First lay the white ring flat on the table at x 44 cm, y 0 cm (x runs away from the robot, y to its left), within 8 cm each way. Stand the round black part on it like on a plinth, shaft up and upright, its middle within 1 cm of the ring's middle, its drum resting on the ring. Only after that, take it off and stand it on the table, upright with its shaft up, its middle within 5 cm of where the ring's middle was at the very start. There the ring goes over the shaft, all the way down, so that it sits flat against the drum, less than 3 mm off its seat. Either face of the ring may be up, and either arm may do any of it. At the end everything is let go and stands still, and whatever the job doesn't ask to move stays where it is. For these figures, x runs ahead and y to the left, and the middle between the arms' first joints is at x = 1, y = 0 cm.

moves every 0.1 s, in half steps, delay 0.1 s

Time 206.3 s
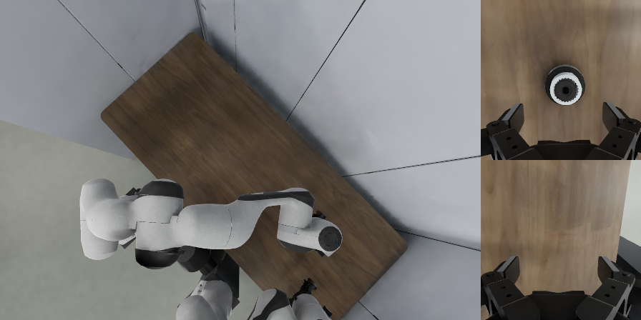C584 R555789155500600500433500426080e465660117 L563790216500600500430500428080e450687226

L491508498
L491508498
L493506499
L496504499
hold
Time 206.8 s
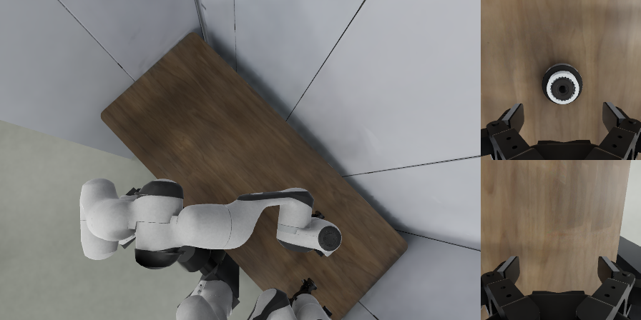C584 R555789155500600500433500426080e465660117 L562791215499600500430499428080e450687226

hold
hold
hold
hold
hold
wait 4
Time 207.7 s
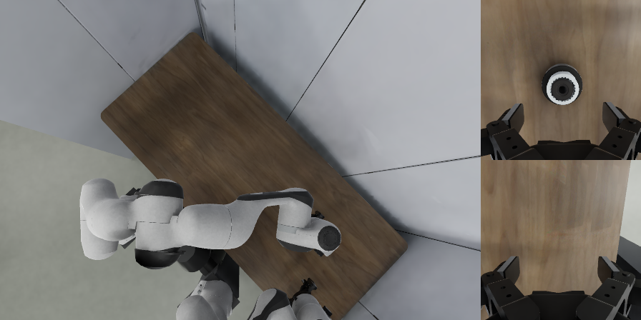C584 R555789155500600500433500426080e465660117 L562791215500600500430499428080e450687226

hold
hold
hold
hold
hold
hold
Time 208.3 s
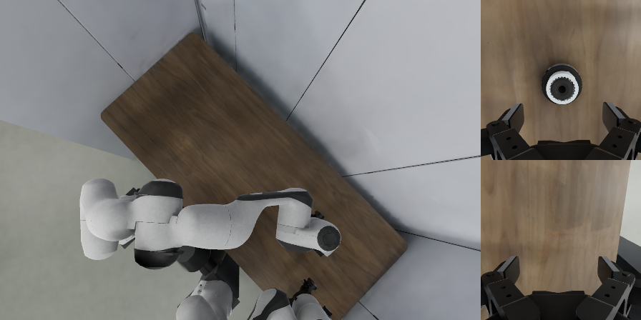C584 R555789155500600500433500426080e465660117 L562791215500600500430500428080e450687226

hold
hold
hold
hold
hold
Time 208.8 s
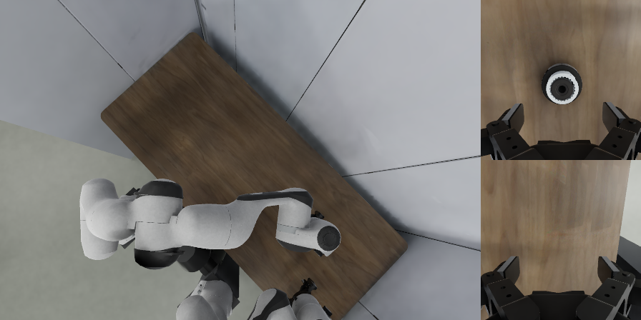C584 R555789155500600500433500426080e465660117 L562791215500600500430500428080e450687226

done
